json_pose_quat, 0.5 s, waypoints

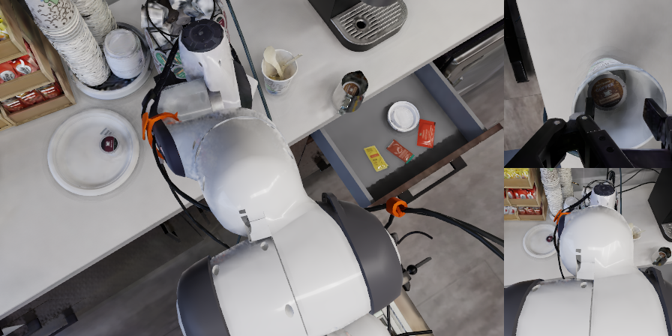R 539 -97 126, 0 0 -100, 99 -14 0, 52. Camera 163 25 1086, 23 -13 -96, -49 -87 0
{"arm": {"position": [0.539, -0.097, 0.126], "rotation": [0.000, -0.754, -0.657, 0.000], "gripper": 0.052}}

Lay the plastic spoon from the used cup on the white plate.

{"arm": {"position": [0.539, -0.095, 0.173], "rotation": [0.001, -0.753, -0.658, 0.002]}}
